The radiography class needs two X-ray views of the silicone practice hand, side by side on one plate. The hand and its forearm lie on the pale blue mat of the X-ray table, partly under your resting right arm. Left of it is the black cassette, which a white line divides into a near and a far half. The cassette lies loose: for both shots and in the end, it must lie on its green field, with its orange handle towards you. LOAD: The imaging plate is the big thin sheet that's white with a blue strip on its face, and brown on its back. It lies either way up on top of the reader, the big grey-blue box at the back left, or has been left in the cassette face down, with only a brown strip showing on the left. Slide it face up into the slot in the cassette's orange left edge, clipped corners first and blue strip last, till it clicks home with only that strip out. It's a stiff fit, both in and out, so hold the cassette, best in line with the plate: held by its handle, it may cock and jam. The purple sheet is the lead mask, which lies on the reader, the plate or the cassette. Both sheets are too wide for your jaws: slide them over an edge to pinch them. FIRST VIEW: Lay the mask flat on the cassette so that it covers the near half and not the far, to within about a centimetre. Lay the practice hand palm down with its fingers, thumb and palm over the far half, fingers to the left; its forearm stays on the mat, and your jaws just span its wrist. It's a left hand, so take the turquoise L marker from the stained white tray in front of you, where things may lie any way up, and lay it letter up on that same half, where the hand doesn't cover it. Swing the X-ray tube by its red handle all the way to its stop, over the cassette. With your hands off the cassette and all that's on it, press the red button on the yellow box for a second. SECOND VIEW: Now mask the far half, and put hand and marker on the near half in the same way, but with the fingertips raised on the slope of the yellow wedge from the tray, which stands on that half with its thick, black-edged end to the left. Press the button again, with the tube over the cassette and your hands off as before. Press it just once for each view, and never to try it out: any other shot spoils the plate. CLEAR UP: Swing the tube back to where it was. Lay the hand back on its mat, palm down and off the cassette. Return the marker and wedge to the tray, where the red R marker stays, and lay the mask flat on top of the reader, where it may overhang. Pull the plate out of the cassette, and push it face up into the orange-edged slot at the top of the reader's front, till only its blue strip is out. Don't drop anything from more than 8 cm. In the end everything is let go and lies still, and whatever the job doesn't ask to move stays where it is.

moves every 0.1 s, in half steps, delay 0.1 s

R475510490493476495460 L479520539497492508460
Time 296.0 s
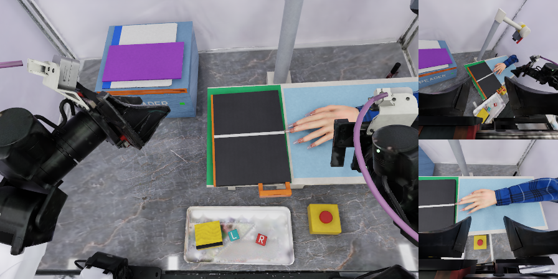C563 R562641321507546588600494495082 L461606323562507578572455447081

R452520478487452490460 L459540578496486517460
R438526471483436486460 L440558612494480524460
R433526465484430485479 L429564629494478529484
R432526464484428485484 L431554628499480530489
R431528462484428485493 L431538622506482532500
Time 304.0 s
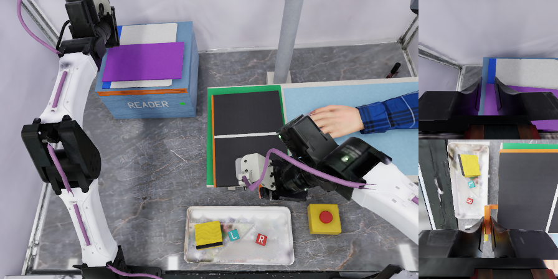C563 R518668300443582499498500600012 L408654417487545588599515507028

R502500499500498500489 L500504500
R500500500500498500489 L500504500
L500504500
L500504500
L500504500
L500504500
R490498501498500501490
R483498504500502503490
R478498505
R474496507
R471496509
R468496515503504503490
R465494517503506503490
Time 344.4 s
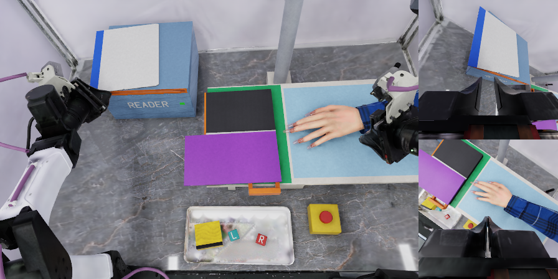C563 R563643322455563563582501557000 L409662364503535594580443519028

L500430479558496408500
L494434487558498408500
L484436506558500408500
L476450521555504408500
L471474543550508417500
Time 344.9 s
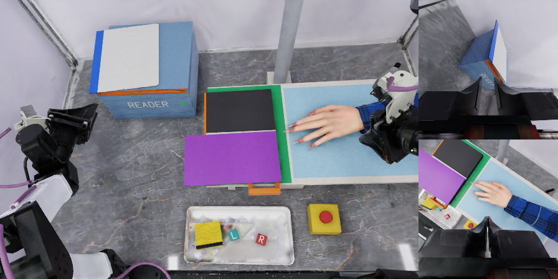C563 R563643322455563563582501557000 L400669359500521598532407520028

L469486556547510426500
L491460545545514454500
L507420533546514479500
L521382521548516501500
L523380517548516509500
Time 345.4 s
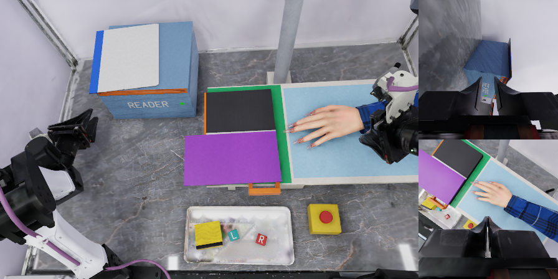C563 R563643322455563563582501557000 L394680365500517599495402517028

L524394516542516512500
L525404513539516511500
L522414510535514513500
L521430506529510512500
L517448501520506511500
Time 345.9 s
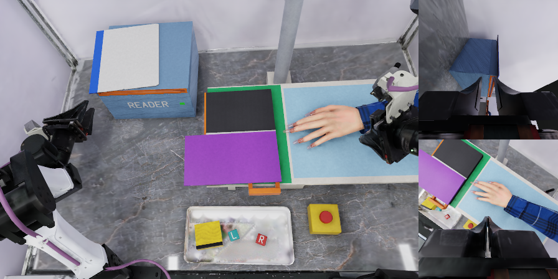C563 R563643322455563563582501557000 L395673366505506600496400507028

L511460501516504510500
L506472500512500508500
L501486502507500505500
hold
L496504501
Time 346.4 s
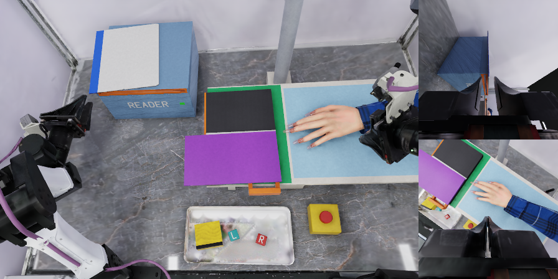C563 R563643322455563563582501557000 L396667367507499600500400499028

L496506501
L496506501
L496506501
L496506501
L498506501
L498506501
L500508500
L497508500
L500508500
L500508500
L500506500
L500506500
L500504500
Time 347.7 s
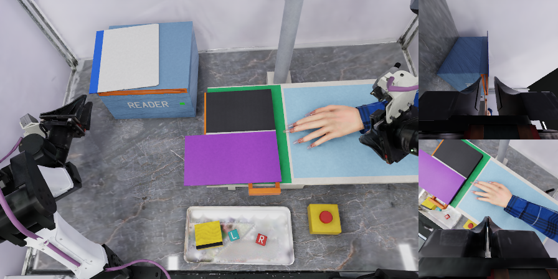C563 R563643322455563563582501557000 L396667367507499600500400499028

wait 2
L500504518
L497506537497496500500
L499504554
L501508560497496500500
L498514541
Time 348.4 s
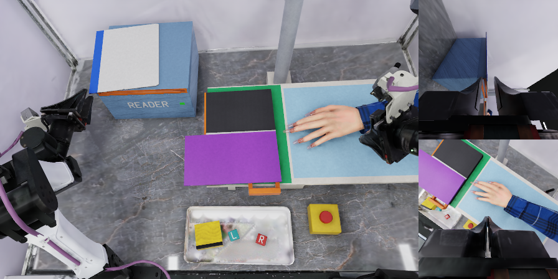C563 R563643322455563563582501557000 L397666373507498600500400498028

L496516535
L495516531
L497510537
L497510527
L501510523
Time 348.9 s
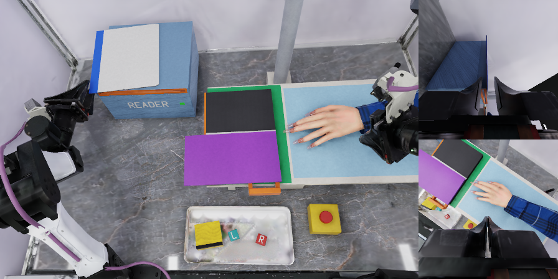C563 R563643322455563563582501557000 L397666379506499600500400499028

L500512518
L500510521500500500500
L501510523
L501510523
L501506520
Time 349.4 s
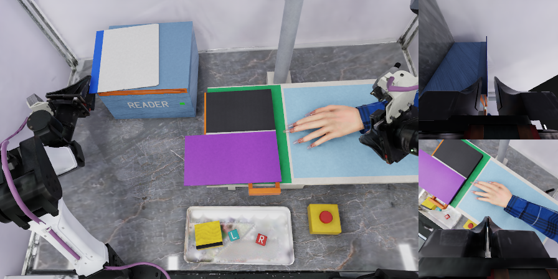C563 R563643322455563563582501557000 L397666383506499600500400499028

L500504516
L499506508
L498512504
L498514504
L498514504
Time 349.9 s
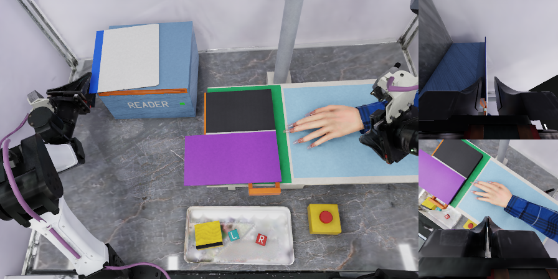C563 R563643322455563563582501557000 L398665384506498600500400498028

L498512504
L500510503
L500504503
hold
L500498500501500502472
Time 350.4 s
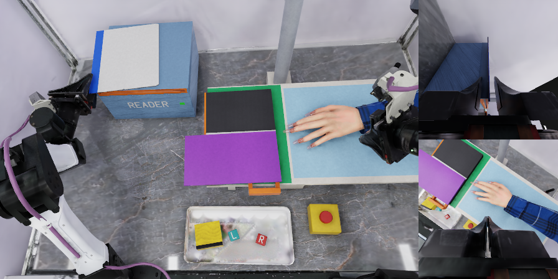C563 R563643322455563563582501557000 L397667384506499600499400499023

L500498500501500502472
L500500500501500502482
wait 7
L493500477501494502497
L488498455501488502497
L481498432501482502497
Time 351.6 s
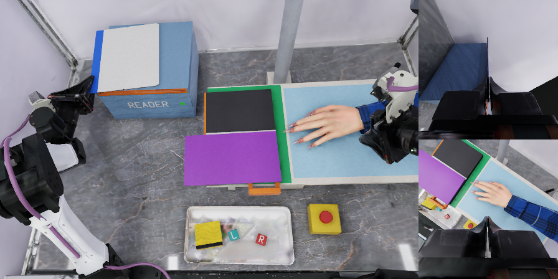C563 R563643322455563563582501557000 L397667383502497600500400497004

L482498415500480500497
L481498408498476501497
L477498409498472501497
L495498417500464500497
L511498424499460498497
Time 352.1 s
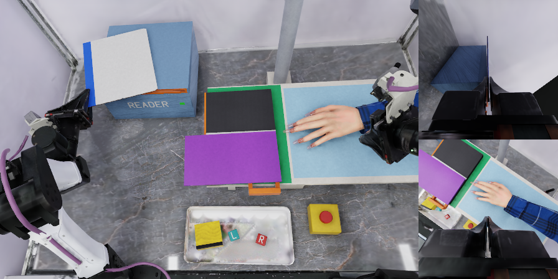C563 R563643322455563563582501557000 L396667370489498599500400498004

L533498437499456498497
L548498448499454498497
L556500455499456498497
L559500455500456497497
L555500453497454497497
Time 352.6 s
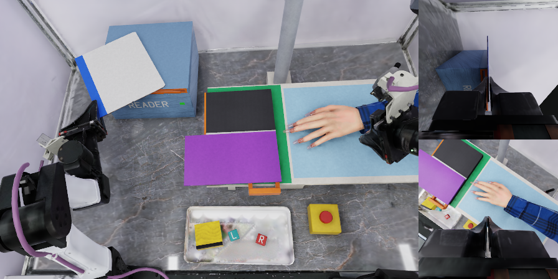C563 R563643322455563563582501557000 L406667362465498593500400498004

L552500450497452497497
L546502450497452497497
L534504450497452497497
L515502456499458498497
L504502462499466498497
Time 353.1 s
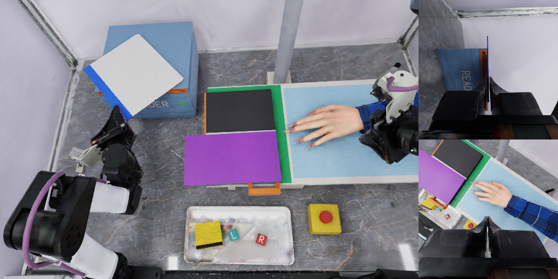C563 R563643322455563563582501557000 L421667357445499584500400499004

L502502472499474498497
L506502479499482498497
L508502485499486498497
L509502489499490498497
L512502492499492498497
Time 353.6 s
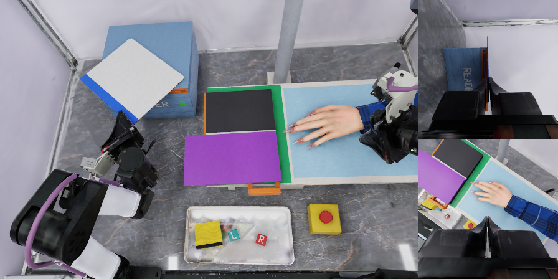C563 R563643322455563563582501557000 L423667353436499577500400499004

L515502495499492498497
L517502496499494498497
L513502497
L509502498
L504502499
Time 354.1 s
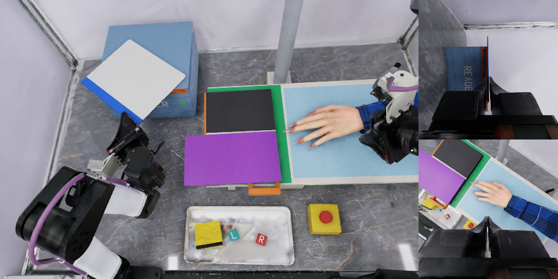C563 R563643322455563563582501557000 L425667352434499575500400499004

hold
L504502502
L504502502
L504500502
L504502502
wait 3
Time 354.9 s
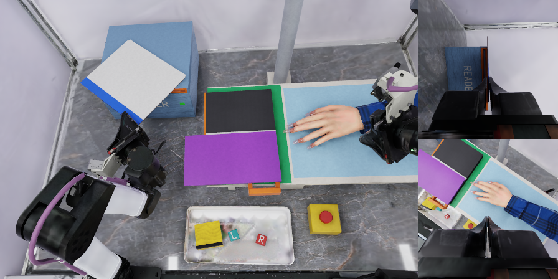C563 R563643322455563563582501557000 L426667352433499574500400499004

L503502500500502500537
L502502499498502501537
L502500499498502501531
hold
L496496498
L496494498
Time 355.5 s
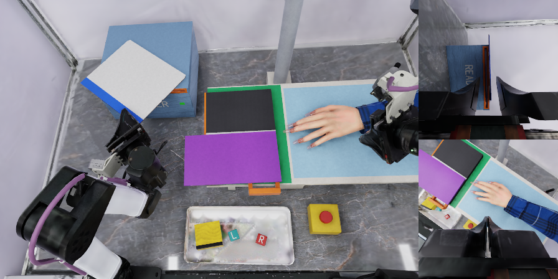C563 R563643322455563563582501557000 L427668353434500575500400501039

L496494498
L497494497
L497494497
L492496507503516500500
L486498515503534500500
L477500522501546502500
L472500529501550502500
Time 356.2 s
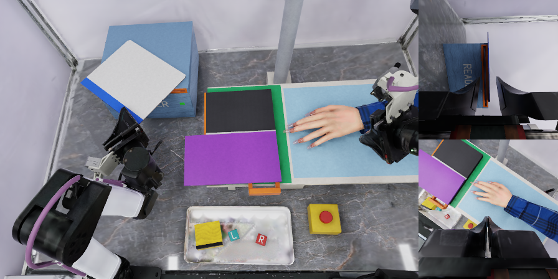C563 R563643322455563563582501557000 L423667354441500581500400500039

L490498540503556500500
L505504546501562502500
L513506546498560501500
L516508549498556501500
L514506554498552501500
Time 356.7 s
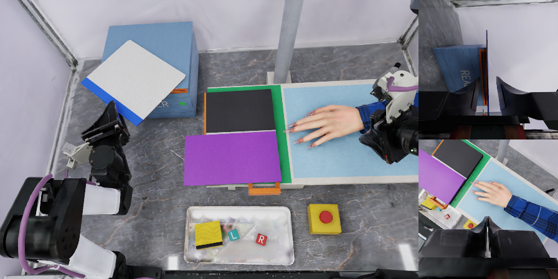C563 R563643322455563563582501557000 L418666361468498595500400498039

L510508552497546500500
L507512539497536500500
L503510529497526500500
L501510523497518500500
L490508522499512498500
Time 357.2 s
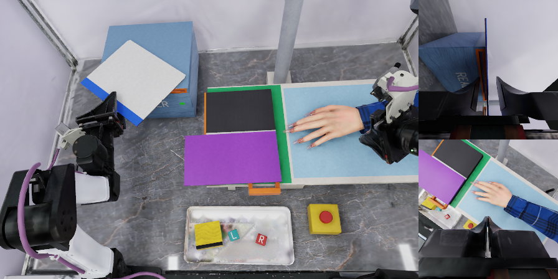C563 R563643322455563563582501557000 L418666366485499599500400499039

L483504523500508500500
L480506523
L479506521500504500500
L482506518
L483506514
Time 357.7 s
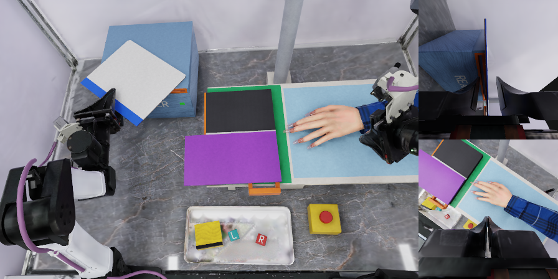C563 R563643322455563563582501557000 L417666369490499599501400499039

L486508512
L488506510
L487506509
L485506510
L488506508
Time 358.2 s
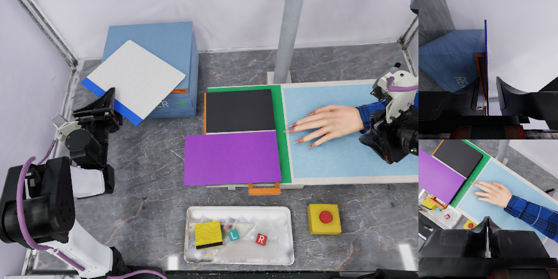C563 R563643322455563563582501557000 L416667370490499600501400499039

L493502504
L498496501
L498492501
L498492501
L500494500
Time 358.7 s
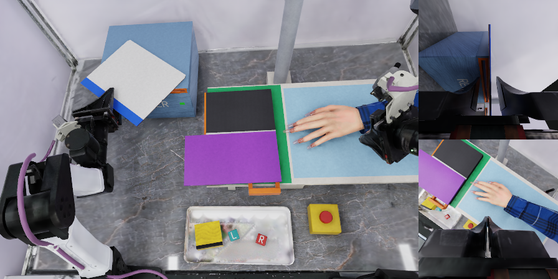C563 R563643322455563563582501557000 L415668371489500599500400500039

L499496498
hold
hold
hold
hold
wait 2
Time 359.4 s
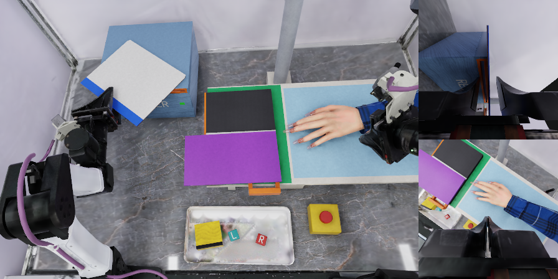C563 R563643322455563563582501557000 L415667371489499599500400499039

hold
hold
L502502499500502500460
L502502499500502500460
L502502499500502500474
L502504499
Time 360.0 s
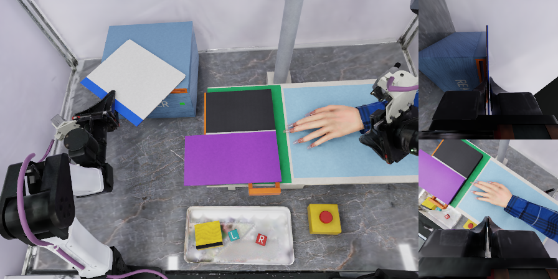C563 R563643322455563563582501557000 L415667371490498599500400498003

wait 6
R474502512493500495500 L503490500496500498497
R446504526485500492500 L504480499493502498497
R425506538480500489500 L506470500489502496497
R447508530482504492500 L506470500490502498497
R457514527481510490500 L507454496497508500497
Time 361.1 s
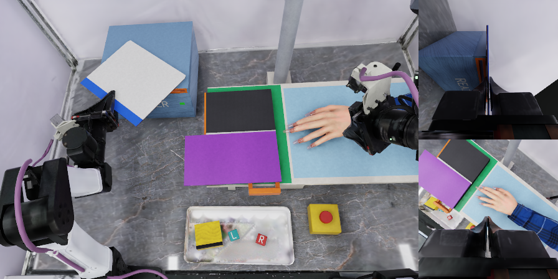C563 R552643327454568556578501563000 L415665370490503599499400503004

R454514523482512489500 L509438492506512500497
R434512530482510489500 L514420488511518501497
R446514523484508490500 L513422491513516502497
R453520522485512489500 L517424483518520503497
R453518525487514490500 L513430475521524503497
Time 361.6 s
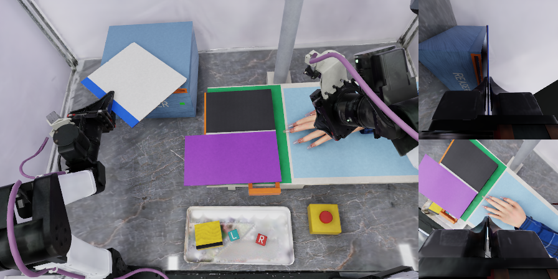C563 R541645333458575551579502562000 L416662367498506600498400506004

R437518531488512489500 L513434465524528503497
R449516523489510491500 L512436468524522503497
R451524523489512491500 L521440461524524503497
R451524523489514491500 L529442457524528503497
R435522532492514491500 L529444448525532502497
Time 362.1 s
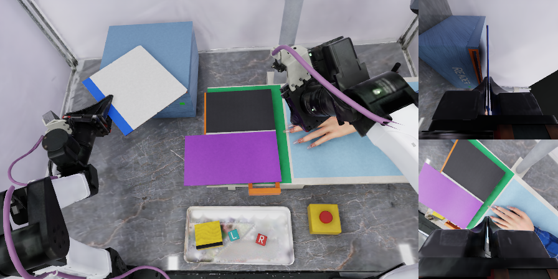C563 R530648339463580548580502559000 L417662362512504599498400504004

R449520523493510492500 L520442459523524502497
R450530519492512491500 L526444457523526499497
R453534516491514489500 L532446451521530497497
R449528520491512489500 L532448449520530499497
R457544508480508483500 L529454436519536497497
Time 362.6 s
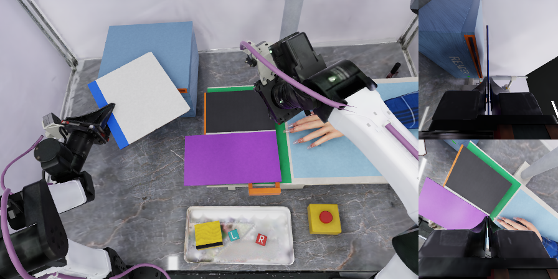C563 R516653345466582546582502558000 L420660355527499596497400500004

R478556493468506475500 L527454427517542498497
R496552493467506473500 L514464412514544501497
R503546492469506474500 L503476402510546502497
R511536485475504477500 L505482420508538503497
R514520480483504483500 L497504429502536506497
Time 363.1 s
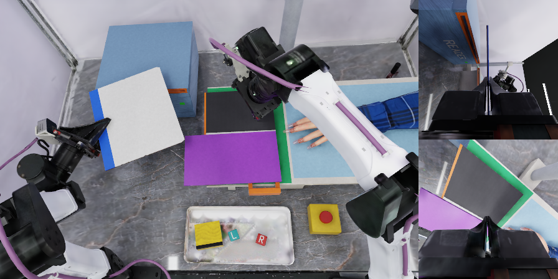C563 R511661349474591534582502557000 L418658342546494588497400495004

R515510477488504486500 L493530437498534507497
R513504478492504491500 L479550442491530505497
R510502484495504491500 L489558475491524502497
R507504486496504493500 L508552503495518504497
R507504486496504493500 L521544524500514506497
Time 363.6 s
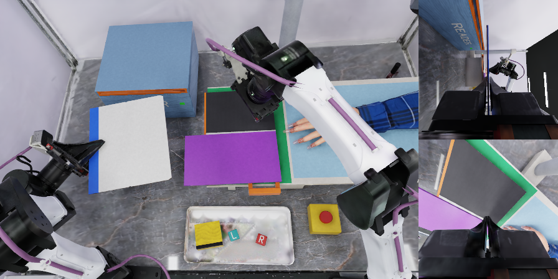C563 R512662347477593530583502556000 L415666333560498580498400498004

R504504489498502494500 L516530531501508507497
R503502495 L517522533501506504497
R503502497 L512520532
L512522532495502497497
L510518531
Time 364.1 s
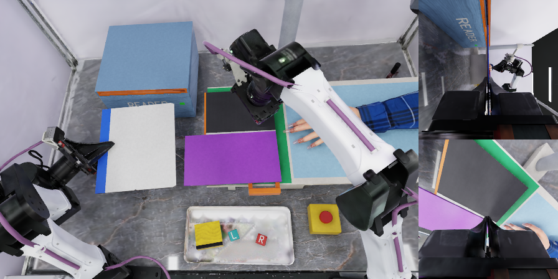C563 R512662346480594529583500555000 L419672335566499575501400498004

L506508529
L508506525
L510506521497496497497
L514506520496498495497
L512506516496498495497
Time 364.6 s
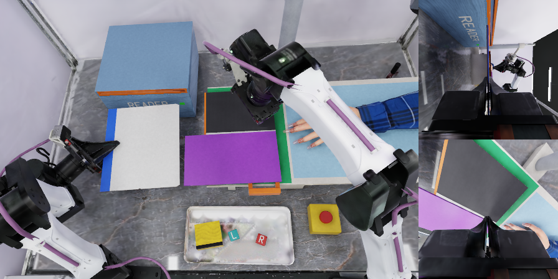C563 R512662346480594529583500555000 L421674337567499574502400497004

L507502515495496497497
L503500516495496497497
L502500514495494497497
L502498514493496495497
L502498514495496494497
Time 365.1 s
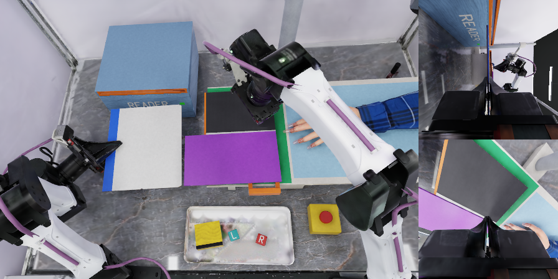C563 R512662346480594529583500555000 L421675338567500574502400498004

L502496511496496495497
L499496508
L497496505
L497496503
L498496501
